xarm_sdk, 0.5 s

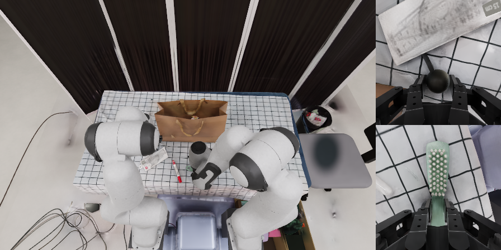R 267 5 24, -1 0 -100, -93 36 1, 19. L 430 284 22, 3 0 -100, -20 98 0, 37. Camera -95 27 1182, 50 3 -86, 4 -100 -1
right.set_servo_cartesian([266.9, 5.2, 23.7, 179.3, -0.2, -110.8])
right.set_gripper_position(190)
left.set_servo_cartesian([429.9, 283.6, 21.9, -179.8, 1.8, -168.2])
left.set_gripper_position(365)

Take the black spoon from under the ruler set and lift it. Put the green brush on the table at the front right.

right.set_servo_cartesian([286.1, -43.2, 89.8, 179.8, -0.5, -107.0])
right.set_gripper_position(0)
left.set_servo_cartesian([432.6, 307.9, 48.0, -179.9, 2.1, -159.4])
left.set_gripper_position(4)
